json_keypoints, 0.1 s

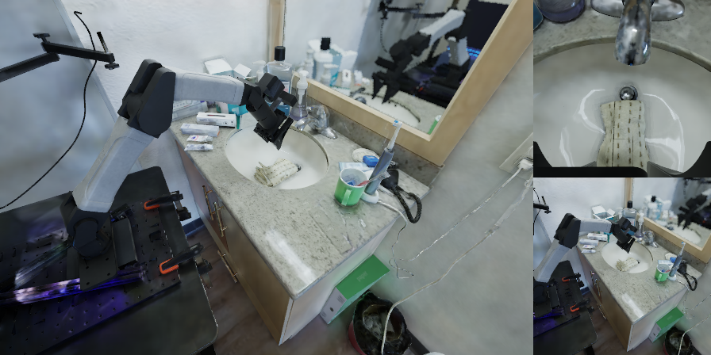R 568 118 31, 58 13 -80, 21 -98 0, 55. Camera 205 -445 518, 37 61 -70, 86 -51 1
{"arm": {"points": [497.7, 103.4, 127.6, 559.9, 155.3, 31.4, 575.3, 81.7, 31.1]}}

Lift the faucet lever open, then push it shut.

{"arm": {"points": [500.1, 104.9, 140.2, 583.0, 157.9, 61.9, 596.6, 84.3, 62.3]}}
